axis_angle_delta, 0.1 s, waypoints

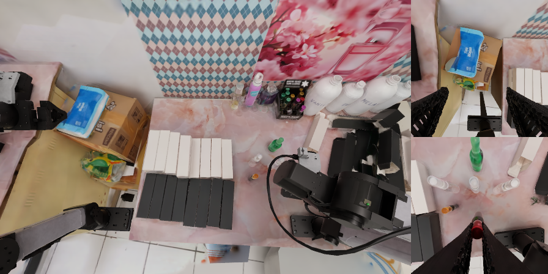R 138 -249 164, 31 -6 -95, -14 -99 2, 15. L 274 445 314, 49 1 -87, 1 -100 0, 94. Camera 67 -3 705, 36 3 -93, 3 -100 -2

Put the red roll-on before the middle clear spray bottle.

right position: 0.4 0.8 -4.8; rotation: 0.64 -0.67 -0.36 1.5; gripper: 0.0
left position: 0.0 0.0 0.0; rotation: -0.75 -0.36 -0.55 0.1
